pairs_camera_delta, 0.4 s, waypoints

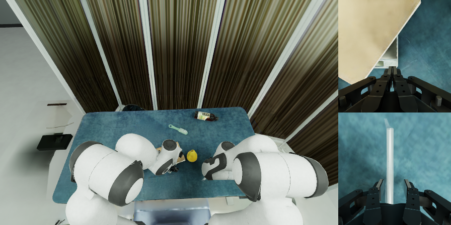R 295 379 1060, 1 64 76, 61 60 -51, 36. L 2 365 1052, -1 63 77, 83 44 -35, 1. Camera 1099, -1 -64 -77

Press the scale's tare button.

R: position x=-3 y=+6 z=+18 rotation rx=+0.0 ry=+0.6 rz=+0.9 grip=+1 | L: position x=+3 y=+15 z=+15 rotation rx=-0.8 ry=+0.3 rz=-0.5 grip=-1
